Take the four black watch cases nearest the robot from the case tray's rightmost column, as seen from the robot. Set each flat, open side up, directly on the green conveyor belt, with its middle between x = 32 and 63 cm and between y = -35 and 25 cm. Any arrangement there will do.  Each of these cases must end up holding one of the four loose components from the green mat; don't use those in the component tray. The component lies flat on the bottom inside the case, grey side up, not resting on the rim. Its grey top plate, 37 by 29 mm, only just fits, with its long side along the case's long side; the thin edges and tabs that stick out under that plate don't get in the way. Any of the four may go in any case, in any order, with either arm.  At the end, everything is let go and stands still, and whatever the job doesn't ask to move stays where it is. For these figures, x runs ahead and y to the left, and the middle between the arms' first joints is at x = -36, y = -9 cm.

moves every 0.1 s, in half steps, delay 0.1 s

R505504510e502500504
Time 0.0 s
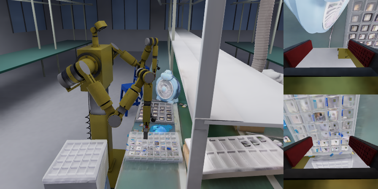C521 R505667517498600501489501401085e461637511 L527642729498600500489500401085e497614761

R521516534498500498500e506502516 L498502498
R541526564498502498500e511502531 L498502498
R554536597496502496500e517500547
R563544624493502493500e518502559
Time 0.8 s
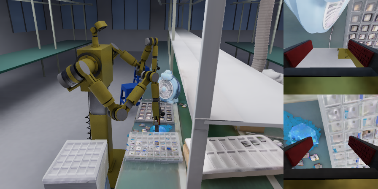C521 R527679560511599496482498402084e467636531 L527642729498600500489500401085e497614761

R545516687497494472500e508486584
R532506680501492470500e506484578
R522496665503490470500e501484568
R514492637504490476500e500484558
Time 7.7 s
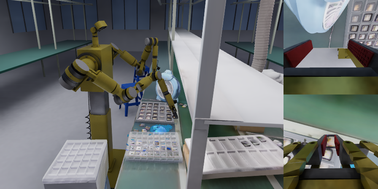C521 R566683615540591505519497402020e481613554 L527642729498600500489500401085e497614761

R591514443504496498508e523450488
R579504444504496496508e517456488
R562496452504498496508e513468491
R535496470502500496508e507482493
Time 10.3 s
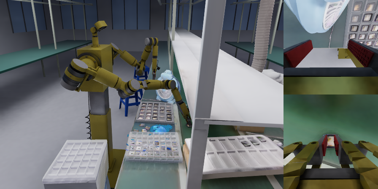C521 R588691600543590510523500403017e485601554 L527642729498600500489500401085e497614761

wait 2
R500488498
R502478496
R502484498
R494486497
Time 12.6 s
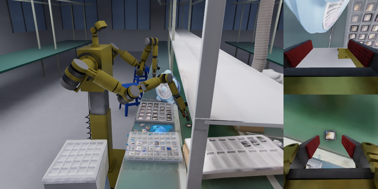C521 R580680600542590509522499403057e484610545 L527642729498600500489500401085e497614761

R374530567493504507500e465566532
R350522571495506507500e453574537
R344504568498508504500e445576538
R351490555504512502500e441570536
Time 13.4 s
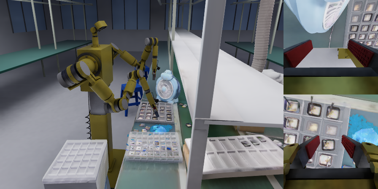C521 R527681619537593501507499400057e466634557 L527642729498600500489500401085e497614761

R496498502
hold
hold
hold
R500508500502502500460
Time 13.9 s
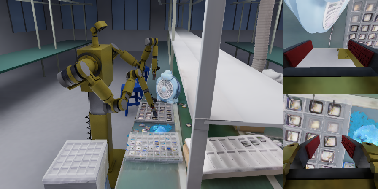C521 R526681620537593502507500400057e465635558 L527642729498600500489500401085e497614761

R498514500502502500460
R498518500502502500463
R498516500502502500483
R498516498502502500500
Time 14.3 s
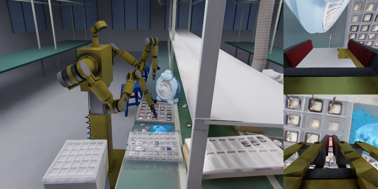C521 R525683620537593503505501400007e464636557 L527642729498600500489500401085e497614761

R498518500
R498514500e484512506
R500508498e485510508
R498508502
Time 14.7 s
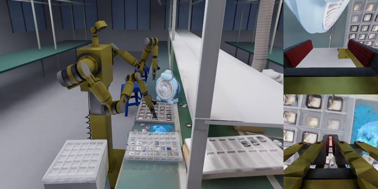C521 R525686620538592504505502400007e462638557 L527642729498600500489500401085e497614761

R500508500
R500506500
R500504500
R500504500
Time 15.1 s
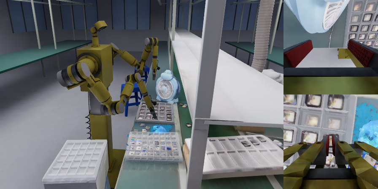C521 R525687621538592504505502400007e461639557 L527642729498600500489500401085e497614761

R500504500
R500502500500502500521
R500500500500502500521e493504507
R500500500500500500515
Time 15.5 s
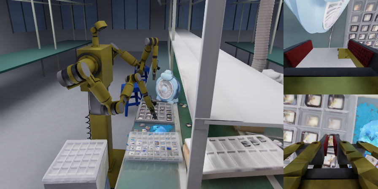C521 R525687621538592504504502400016e461639557 L527642729498600500489500401085e497614761

R498502500500500502508
R498502500500500502508
R500500500500500500508
R500488500500500500508
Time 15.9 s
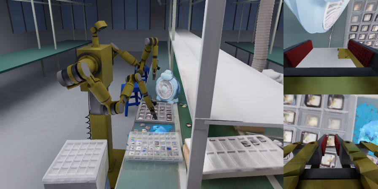C521 R525687621538592504504502400020e460639558 L527642729498600500489500401085e497614761

R500476502500500500508
R500472504502500500508
R502482502502500500508
R508484497500500500508
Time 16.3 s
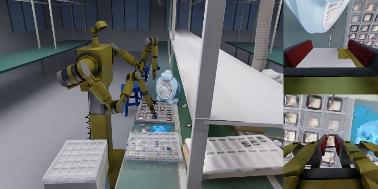C521 R525684620537593504504502400020e461638559 L527642729498600500489500401085e497614761

R512478495500500500508
R514474495500500498508
R514476495500500498508
R514476495500500500508
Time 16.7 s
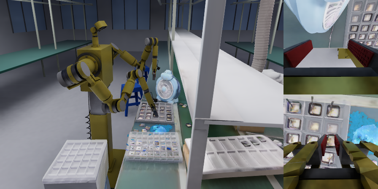C521 R527680619538593503504502400020e463636559 L527642729498600500489500401085e497614761

R513476493500500500508e521480494
R508484495500500500508
R509484493500500500508
R512478495500500500508
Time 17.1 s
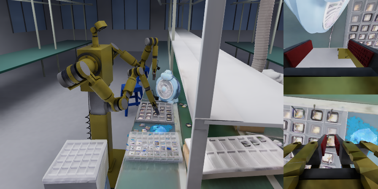C521 R529675618537593504504503400020e466633558 L527642729498600500489500401085e497614761

R514476495500500500508
R513476493500498500508e523478490
R513474493500500498508e525476485
R515474490500500498508
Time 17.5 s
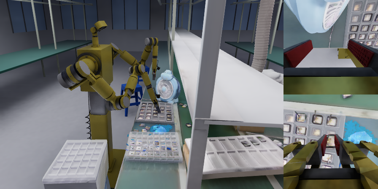C521 R532671617537593504504503400020e469630557 L527642729498600500489500401085e497614761

R510484495500500500508
R504496500500500500508
R500500500500500500508
R500500500500500500508
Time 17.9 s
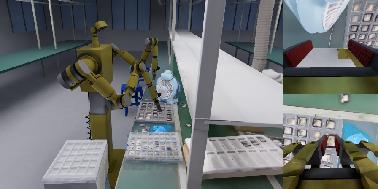C521 R533668616537593504504503400020e472627556 L527642729498600500489500401085e497614761

R502500500500500500508
R508502499498498500508e502496500
R526514497496496500508e510490495
R552528493496492500508e519480486
R573540483494490501508e526472479
R589546469492492501508e530462477
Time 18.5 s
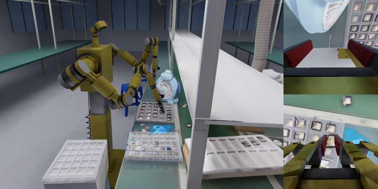C521 R539671617537593504508501400020e473625555 L527642729498600500489500401085e497614761

R604546454494492503508e534454475
R612542439498494502508e533450473
R613534426500500498508e531450471
R609524419500502496508e527450473
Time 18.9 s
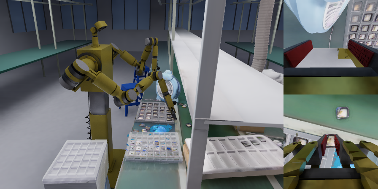C521 R563682606536593504516498401020e481615549 L527642729498600500489500401085e497614761

R600514416502502496508e524452478
R585504421504504496508e518458478
R564498435504506496508e513468485
R536498460502504498508e507482491
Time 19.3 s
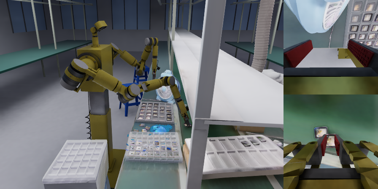C521 R582685592538592505514499401020e485606544 L527642729498600500489500401085e497614761

R513500485500500498508e502492498
R502498496500500500508
R500498498500500500508
R500500502500500500508
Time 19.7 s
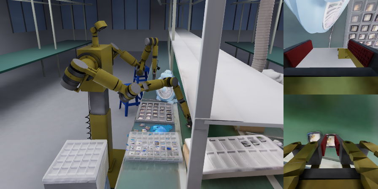C521 R587685586540592506512501401020e486604543 L527642729498600500489500401085e497614761

R502500502500500500508
R500500500500500500508
R500500500500500500508
R500502500500500500508
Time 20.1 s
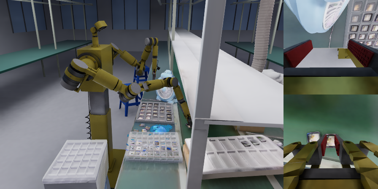C521 R587685586539592505512500401020e486604543 L527642729498600500489500401085e497614761

R500500500500500500508
R500500500500500500508
R500512500500500500508
R500520500500500500508
R498524500500500500508
R498524502500500500508
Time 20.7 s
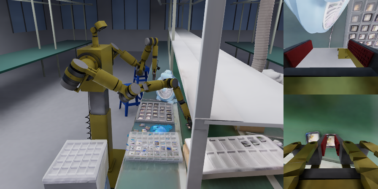C521 R587687586540592505512501401020e486604543 L527642729498600500489500401085e497614761

R498516502500500500508
R500508500500500500508
R500506500500500500508
R500506500500500500508
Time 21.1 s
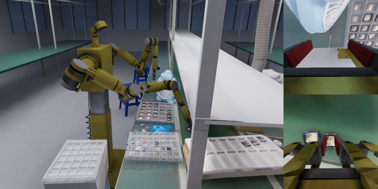C521 R587690586540592506512501401020e486605544 L527642729498600500489500401085e497614761

R500504500500500500496
hold
hold
hold
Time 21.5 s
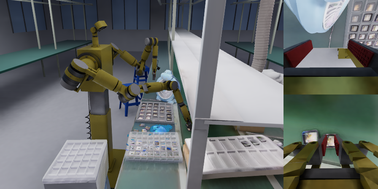C521 R587691586540592506512501401018e486606544 L527642729498600500489500401085e497614761

hold
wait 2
R500488498
R502476496
R502484496
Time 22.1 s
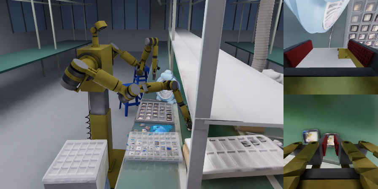C521 R587690586540592505512500401017e486606544 L527642729498600500489500401085e497614761

R494484497
R486480497
R492488497
R492486497500500500540
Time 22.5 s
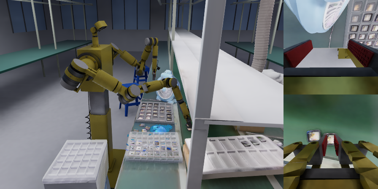C521 R585686586540592506513501401017e486606540 L527642729498600500489500401085e497614761

R488478497500500500540
R488476499500500500531
R488478497500500500512
R488476497
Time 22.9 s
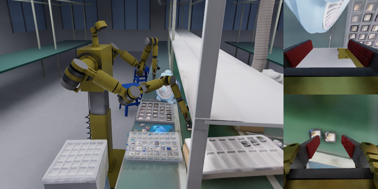C521 R583681585540592505513500401057e486607538 L527642729498600500489500401085e497614761

R492486499e496508500
Re497508506
hold
hold
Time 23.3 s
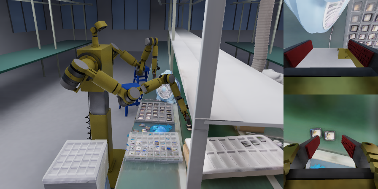C521 R581679585540591505513500401057e485609536 L527642729498600500489500401085e497614761

hold
R489504509500502502500e499504506
R459514532501502506500e493514515
R420526560499504510500e486530525
R384532582499506514500e477544536
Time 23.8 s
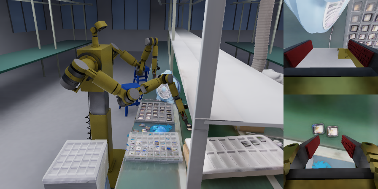C521 R577680587538592505511501401057e485610537 L527642729498600500489500401085e497614761

R359528596502506516500e470552541
R345520598503510514500e464554546
R338508590503512512500e460554546
R341496576503510512500e459550548
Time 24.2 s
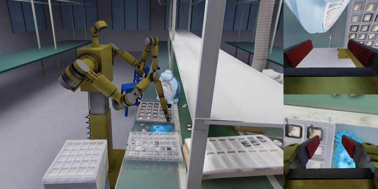C521 R543686608527596502501502400057e478622547 L527642729498600500489500401085e497614761

R357486562505510510500e458542546
R382482548505512508500e464534540
R413484531505510506500e471524531
R450490519502504504500e482514518
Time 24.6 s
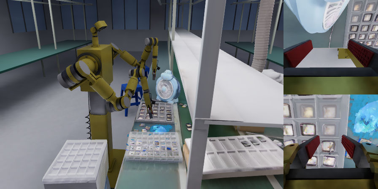C521 R517684619521598502493504400057e470630555 L527642729498600500489500401085e497614761

R481496508e495504507
R496498502
hold
hold
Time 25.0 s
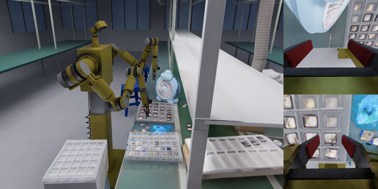C521 R511682621519598503491505401057e468631558 L527642729498600500489500401085e497614761

hold
R500506500502502500460
R500510502502502502460
R498512502500502504463
R498512502498502504483
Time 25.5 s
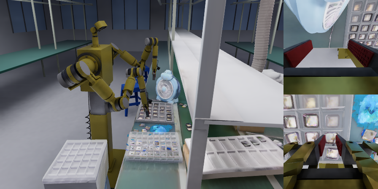C521 R511683622519598504490505401018e468632558 L527642729498600500489500401085e497614761

R498512502
R498512502500502502500
R500510500
R500506498
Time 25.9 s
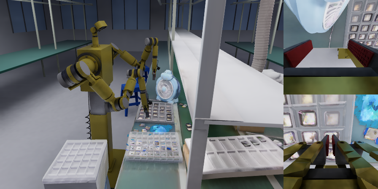C521 R510686622517599503489505401007e467632558 L527642729498600500489500401085e497614761

R500506498
R502506498
R502506498
R500506498
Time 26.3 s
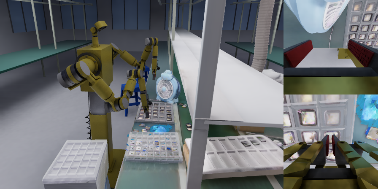C521 R510687623517599503489505401007e467632558 L527642729498600500489500401085e497614761

R500504498
R500504498
Re490508505
R500504500e491508507
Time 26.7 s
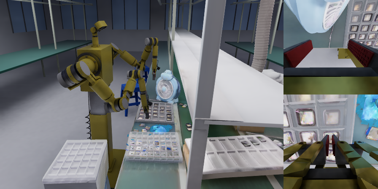C521 R510688622517599503489505401007e467633558 L527642729498600500489500401085e497614761

R498504502500500500521
R500500500500500500521
R500500500500500500515
R500500500500500500508
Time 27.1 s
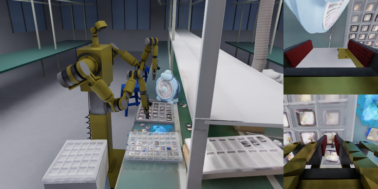C521 R510688622517598503489505401020e466634558 L527642729498600500489500401085e497614761

R500500500500500500508
R500500500500500500508
R500488502500500500508
R500476502500500500508
R500472502502500500508
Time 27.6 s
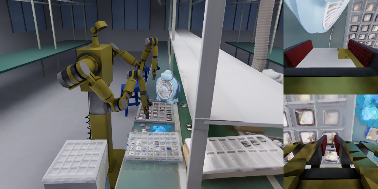C521 R510687622517599502489504401020e466633559 L527642729498600500489500401085e497614761

R500482502500500500508
R506484499500500500508
R514476495500500500508
R513476493500500500508
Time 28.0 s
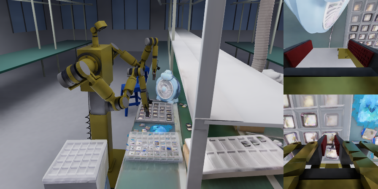C521 R511683622516599503489505401020e468631559 L527642729498600500489500401085e497614761

R513476491500500500508
R511476493500500500508
R511476493500500500508
R513476493500500500508
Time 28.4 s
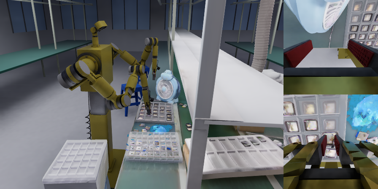C521 R513678620516599502489504401020e471628558 L527642729498600500489500401085e497614761

R513476493500500498508
R513476493500500498508
R511476493500500500508
R508486495500500500508e513484491
